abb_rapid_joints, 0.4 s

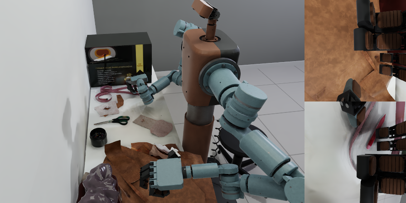R joints 112 -104 59 51 -69 -116 -79, 321 -476 22, -4 13 -99, 35 93 11, 42, tips -73 -73 109, -79 -122 115, -58 -138 114, -14 -82 62, 5 -92 53. L joints -18 -23 -113 138 -110 37 -131, 274 388 150, -9 -24 -97, 95 26 -15, 60, tips -74 72 109, -83 141 115, -60 154 113, -12 83 61, 8 92 53. Camera 356 1006 943, -8 -82 -56, -99 10 0
T_ROB_R: MoveAbsJ [111.9,-104.3,59.3,51.4,-68.8,-116.4,-79.4], vmax, fine, tool0;
T_ROB_R: g_MoveTo 41.8;
T_ROB_R: Set_thumb [-72.7,-72.6,108.5];
T_ROB_R: Set_index [-79.1,-122.1,115.4];
T_ROB_R: Set_middle [-58.4,-138.4,114.4];
T_ROB_R: Set_ring [-14.1,-81.6,61.7];
T_ROB_R: Set_little [5.4,-91.9,53.0];
T_ROB_L: MoveAbsJ [-17.5,-23.2,-112.6,137.8,-110.0,36.5,-131.1], vmax, fine, tool0;
T_ROB_L: g_MoveTo 59.8;
T_ROB_L: Set_thumb [-73.7,71.9,109.4];
T_ROB_L: Set_index [-83.1,141.0,115.2];
T_ROB_L: Set_middle [-60.3,154.1,113.5];
T_ROB_L: Set_ring [-12.1,82.6,61.4];
T_ROB_L: Set_little [8.2,91.9,52.9];

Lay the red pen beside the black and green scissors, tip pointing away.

T_ROB_R: MoveAbsJ [109.1,-103.1,57.9,55.2,-71.0,-118.6,-82.3], vmax, fine, tool0;
T_ROB_R: g_MoveTo 39.1;
T_ROB_R: Set_thumb [-72.7,-72.9,108.3];
T_ROB_R: Set_index [-80.0,-124.1,116.0];
T_ROB_R: Set_little [5.4,-91.8,52.8];
T_ROB_L: g_MoveTo 60.3;
T_ROB_L: Set_thumb [-73.4,72.6,108.8];
T_ROB_L: Set_index [-82.8,140.3,115.1];
T_ROB_L: Set_middle [-60.1,153.8,113.5];
T_ROB_L: Set_ring [-12.1,82.4,61.1];
